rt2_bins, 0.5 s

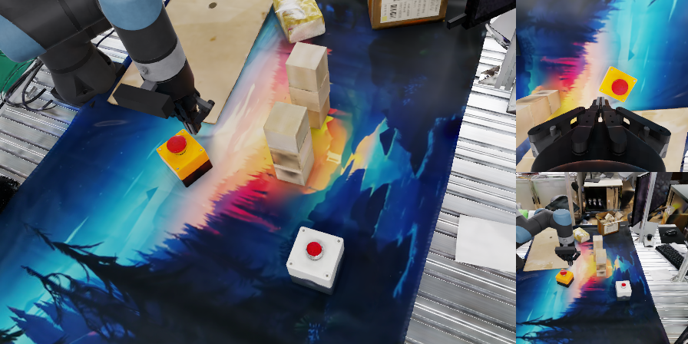R 415 -95 139, -1 0 -100, -100 -4 1, 1. Camera 853 -436 770, -37 39 -84, 88 45 -18

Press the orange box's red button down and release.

0 108 120 117 128 128 128 255
